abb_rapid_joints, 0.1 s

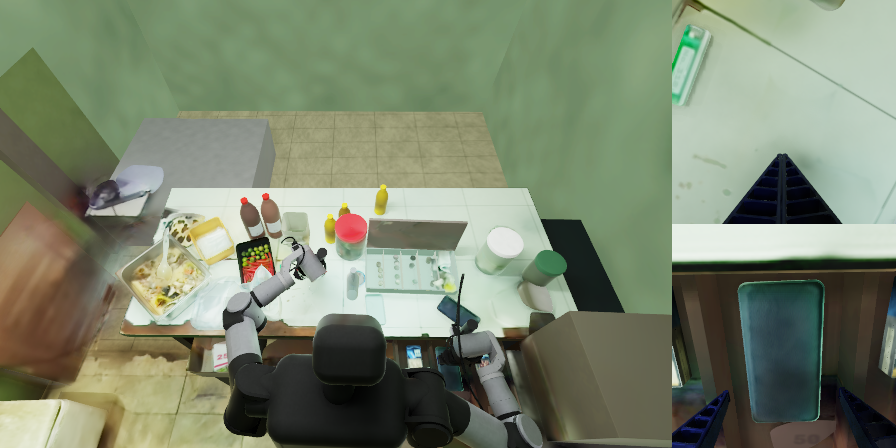R joints 17 -59 -7 -116 -57 82 -80, 188 -437 -38, 7 0 -100, 3 -100 0, 87. L joints -68 36 -49 -80 45 89 6, 518 143 66, 38 14 -92, 53 -85 9, 2. Camera -116 -18 1337, 57 3 -82, 3 -100 -2
T_ROB_R: MoveAbsJ [17.2,-58.7,-7.4,-116.0,-56.5,82.3,-79.7], vmax, fine, tool0;
T_ROB_R: g_MoveTo 86.7;
T_ROB_L: MoveAbsJ [-67.7,36.1,-48.8,-80.2,44.6,89.0,5.5], vmax, fine, tool0;
T_ROB_L: g_MoveTo 2.5;

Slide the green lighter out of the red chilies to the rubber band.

T_ROB_R: g_MoveTo 85.9;
T_ROB_L: MoveAbsJ [-71.4,35.2,-58.6,-74.0,44.5,89.0,-5.2], vmax, fine, tool0;
T_ROB_L: g_MoveTo 2.2;
